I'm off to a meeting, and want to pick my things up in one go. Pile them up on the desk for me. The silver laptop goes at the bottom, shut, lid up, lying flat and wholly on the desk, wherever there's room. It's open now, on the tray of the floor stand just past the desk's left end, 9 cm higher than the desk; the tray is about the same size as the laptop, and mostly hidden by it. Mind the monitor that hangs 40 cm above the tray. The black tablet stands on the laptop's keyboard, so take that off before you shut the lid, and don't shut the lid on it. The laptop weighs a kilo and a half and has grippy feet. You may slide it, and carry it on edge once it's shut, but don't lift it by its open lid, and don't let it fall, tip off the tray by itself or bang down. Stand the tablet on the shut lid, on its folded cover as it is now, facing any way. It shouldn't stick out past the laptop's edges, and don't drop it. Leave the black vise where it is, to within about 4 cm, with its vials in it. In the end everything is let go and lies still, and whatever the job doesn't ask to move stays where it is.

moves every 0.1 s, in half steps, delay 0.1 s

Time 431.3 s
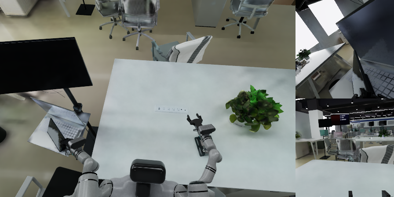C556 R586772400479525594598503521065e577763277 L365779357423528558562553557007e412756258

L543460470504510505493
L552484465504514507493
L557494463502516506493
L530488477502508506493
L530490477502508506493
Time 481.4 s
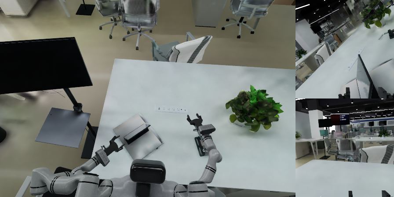C556 R586772400479525594598503521065e577763277 L461787358564529571550555433063e381722281

hold
hold
hold
hold
hold
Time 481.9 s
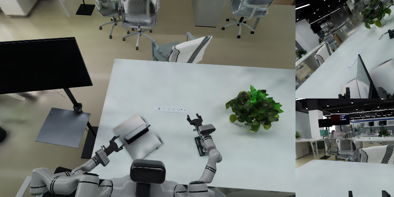C556 R586772400479525594598503521065e577763277 L461787358564529571550555433063e381721281

hold
hold
hold
hold
hold
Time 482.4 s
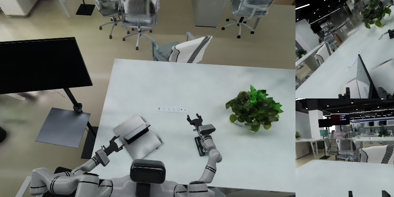C556 R586772400479525594598503521065e577763277 L461787358564529571550555433063e381721281

done
